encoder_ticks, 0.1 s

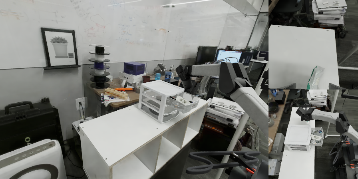R joints -23 153 139 -47 41 48, 511 -311 70, 8 -75 -66, -99 -12 2, 72. Camera 110 530 430, 71 -60 -37, -62 -78 8
1786,3794,3631,1518,2512,2598,72

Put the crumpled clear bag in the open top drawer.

1776,3829,3643,1532,2504,2611,73
